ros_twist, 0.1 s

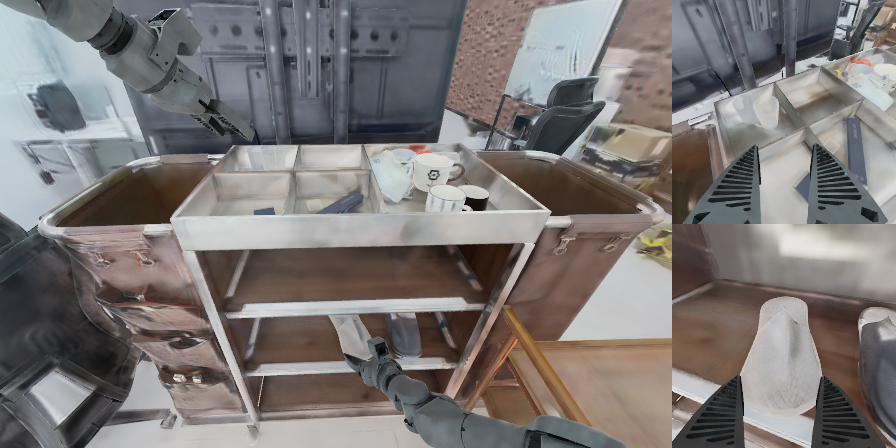R 567 -72 -134, 73 27 -62, 34 -94 0, 100. L 643 232 579, 64 -30 -70, -42 -91 0, 70. Base. Camera 51 19 745, 83 -1 -56, -1 -100 0

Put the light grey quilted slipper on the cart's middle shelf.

right_twist: {linear: {x: -0.003, y: 0.017, z: 0.000}, angular: {x: 0.00, y: 0.01, z: 0.05}}
right_gripper: {position: 0.061}
left_twist: {linear: {x: 0.000, y: 0.000, z: 0.000}, angular: {x: 0.00, y: 0.00, z: 0.00}}
left_gripper: {position: 0.071}
cmd_vel: {linear: {x: 0.000, y: 0.000}, angular: {z: 0.00}}
